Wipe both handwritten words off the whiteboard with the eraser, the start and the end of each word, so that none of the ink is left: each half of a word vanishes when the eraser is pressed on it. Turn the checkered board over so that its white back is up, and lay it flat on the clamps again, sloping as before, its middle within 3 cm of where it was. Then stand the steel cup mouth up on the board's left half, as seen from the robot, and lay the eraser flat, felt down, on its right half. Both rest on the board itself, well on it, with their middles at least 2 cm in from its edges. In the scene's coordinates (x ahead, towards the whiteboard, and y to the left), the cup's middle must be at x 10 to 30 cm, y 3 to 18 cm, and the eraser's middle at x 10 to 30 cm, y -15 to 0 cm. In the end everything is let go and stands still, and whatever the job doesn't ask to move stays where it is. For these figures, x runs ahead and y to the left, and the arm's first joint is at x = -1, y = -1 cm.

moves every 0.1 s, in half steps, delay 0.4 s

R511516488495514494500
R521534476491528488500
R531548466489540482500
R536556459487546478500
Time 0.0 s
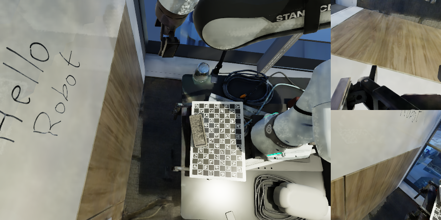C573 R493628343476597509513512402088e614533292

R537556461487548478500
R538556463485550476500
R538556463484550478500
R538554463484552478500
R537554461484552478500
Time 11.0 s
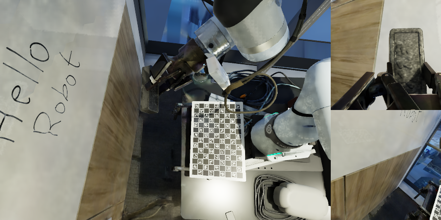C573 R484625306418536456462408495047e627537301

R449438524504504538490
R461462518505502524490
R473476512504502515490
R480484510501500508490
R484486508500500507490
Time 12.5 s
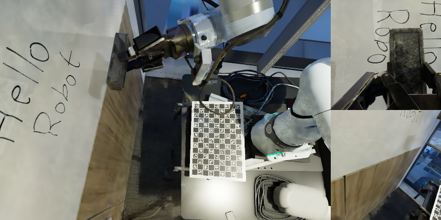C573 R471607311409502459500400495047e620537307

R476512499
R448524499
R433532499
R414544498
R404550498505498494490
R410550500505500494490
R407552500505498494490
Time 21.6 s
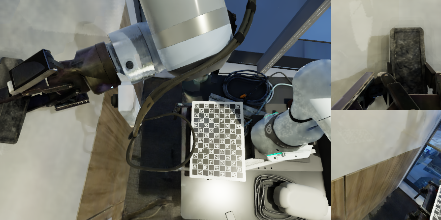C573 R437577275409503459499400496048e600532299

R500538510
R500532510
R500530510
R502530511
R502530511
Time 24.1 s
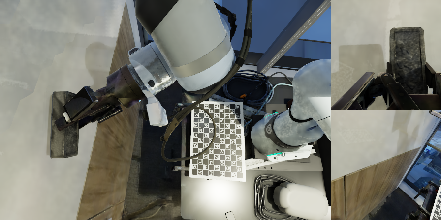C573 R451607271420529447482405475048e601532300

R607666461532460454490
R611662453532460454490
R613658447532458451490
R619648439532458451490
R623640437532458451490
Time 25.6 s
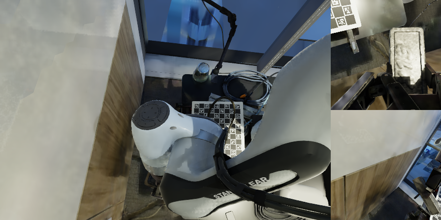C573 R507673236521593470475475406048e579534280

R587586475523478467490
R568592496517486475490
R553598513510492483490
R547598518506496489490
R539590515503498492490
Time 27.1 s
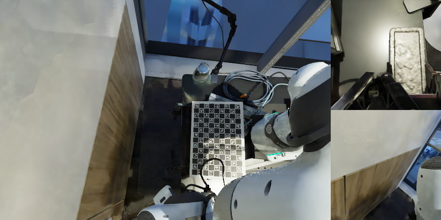C573 R531709221548588499494502400048e555552255

R523498513495498496490
R523498513495498496490
R522498514496498495490
R518498513
R513496510
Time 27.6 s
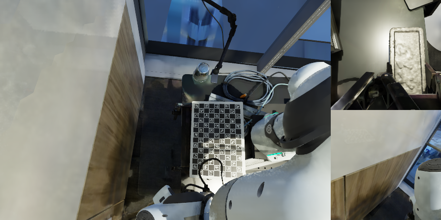C573 R531709221549587499494502400048e554553255

R510494507
R510496507
R506496505
R503496502
R498496499
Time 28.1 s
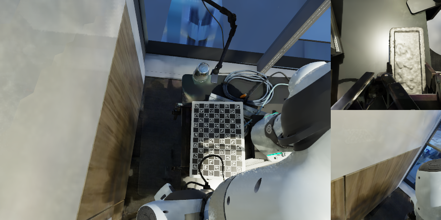C573 R532710222550587498495500400048e554552255

R497496498
R495496496
R495496496
R495496496
R497496498
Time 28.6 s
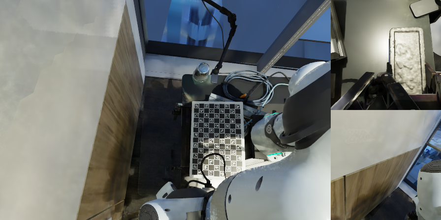C573 R534710223551586498495501400048e554552256

hold
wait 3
R500500500500500500521
R500500500500500500521
R500500500500500500521
R500500500500500500515
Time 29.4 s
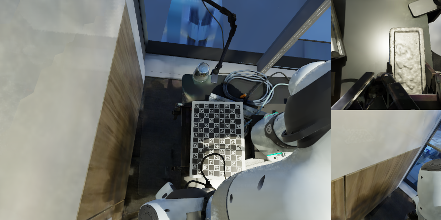C573 R533709223550586498495500400048e554552256

R500500500500500500506
hold
hold
hold
hold
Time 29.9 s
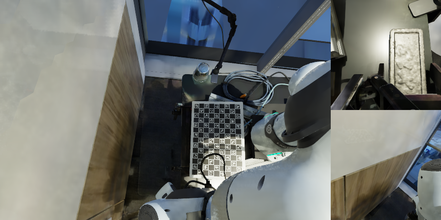C573 R533709223550586498495500400069e555551256

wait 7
R497490500
R493478500
R484452501
R476432502
R469414514504508498500
R465408526508514499500
R468420549515530496500
R475434566520542493500
R484454591527558491492
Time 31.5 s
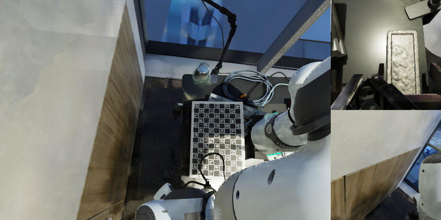C573 R530700222551586496493499400069e558548260

R492470607531570489492
R497478616532576487490
R500480616532580487500
R501480611532582487493
R502478607532582487500
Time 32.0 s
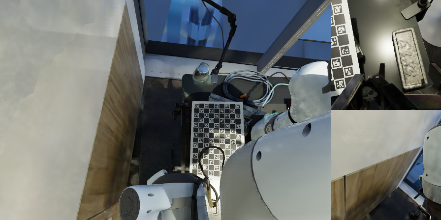C573 R525690234552585490464512408060e562543267

R503478602534580485493
R501478601533580483500
R500484600537570478492
R498490602541562473500
R497502600546548462493
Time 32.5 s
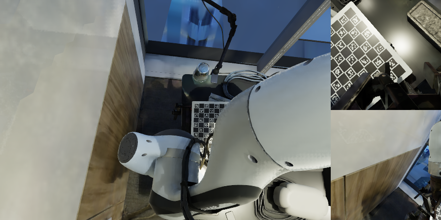C573 R523688252552583481429530436052e564540275

R491512598551538453500
R483524592551524446493
R475538589552514441500
R474546581548508443494
R474548573543504447500
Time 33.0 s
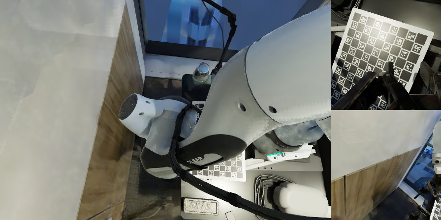C573 R524684269558578477419553475041e561541278

R477542560535502457500
R480534553528502466500
R481524538521500478500
R483514530515500486500
R486506522510498493500
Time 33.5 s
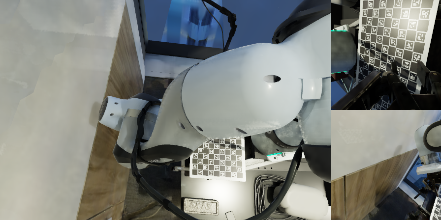C573 R523689281580560489440580497035e545553273

R490504517509498494500
R492502517508498496500
R495504516508498496500
R495506514505500496500
R497506510
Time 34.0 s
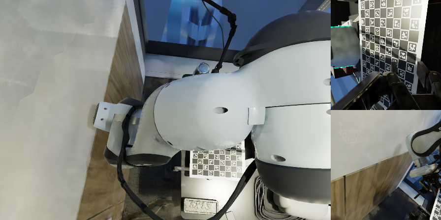C573 R521691283583555492445583501035e538560271

R498506506
hold
hold
hold
R501496496
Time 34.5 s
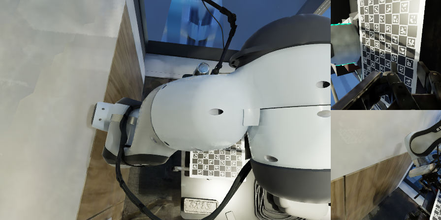C573 R521691285584554493446584504035e537562270

R501498496
R502498497
R502498497
R502498497
R502498497
R502498497
R500516497499498494500
R500534497498498489500
R497554498499498484500
R493570502499500482500
R495570504498500479500
R498564503497502478500
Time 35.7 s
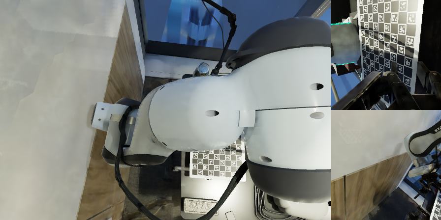C573 R521692285585553494447585504035e535564270

R504544501496502479500
R510528497494504478500
R514516495493504480500
R518510493493504480500
R519510494493504480500
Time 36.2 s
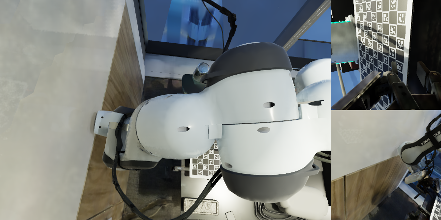C573 R523701286591541496459591504035e529575269

R521510496493502480500
R520512497493502482500
R517512498493502482500
R514512498494502485500
R513510500494502485500
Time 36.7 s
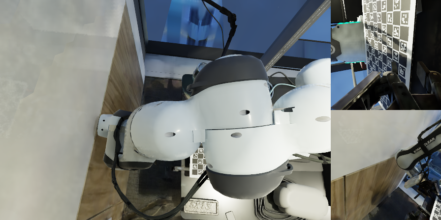C573 R527700285596529495471596504035e525582269

R514510501492502487500
R514510501492502487500
R509510502494502491500
R503512502495500494500
R498512503495500496500
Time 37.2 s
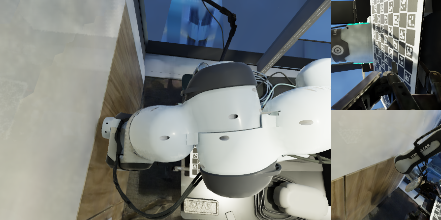C573 R531700284598520494480598503035e524586269

R498510503
R498510503
R498510503
R498510503
R499508502
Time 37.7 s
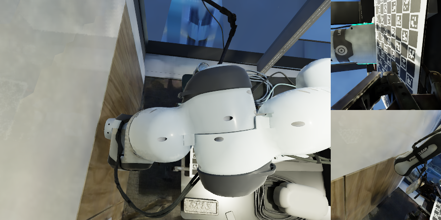C573 R532700284598517494483598503035e523588269

R499506502
hold
hold
hold
hold
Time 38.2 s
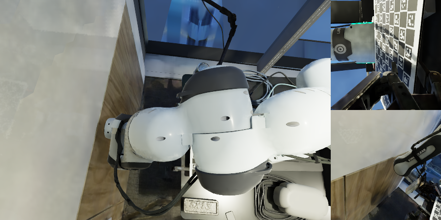C573 R532701285598517493484599501035e522589270

hold
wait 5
R501488498500502497488
R501478498499502492488
R501470498500502487480
R499468502500500487489
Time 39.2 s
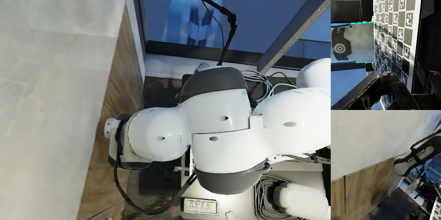C573 R532702285598516494484599501035e522590270

R498470503501500486479
R498470506499500484488
R498480509501498488489
R494500511
R497490510
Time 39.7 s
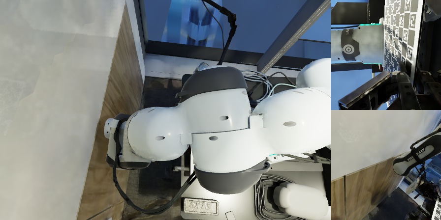C573 R532696283599510492490599500012e522590270

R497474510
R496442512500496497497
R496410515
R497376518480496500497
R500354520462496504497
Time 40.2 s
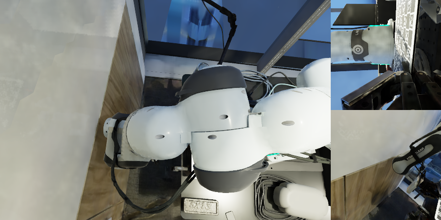C573 R532693283599506492494600500004e523588271

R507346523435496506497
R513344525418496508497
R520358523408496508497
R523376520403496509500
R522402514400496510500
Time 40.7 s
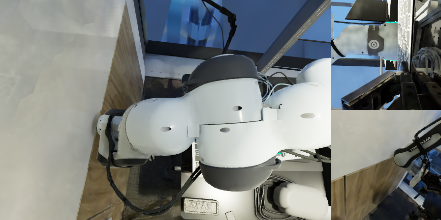C573 R529673286600504493495598479002e526578274

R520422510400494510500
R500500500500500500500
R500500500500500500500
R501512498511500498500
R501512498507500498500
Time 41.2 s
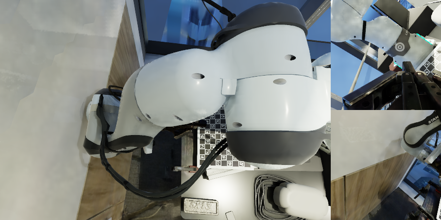C573 R530653289600504492491571430001e532565280

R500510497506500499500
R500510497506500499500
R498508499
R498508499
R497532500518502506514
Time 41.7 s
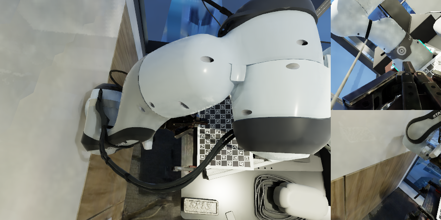C573 R530652289600504491491569429001e534563282

R496554505531506516505
R496574509539508522507
R498582509543512525500
R502584507545514527508
R504584505545514527500
R505582506544514528509
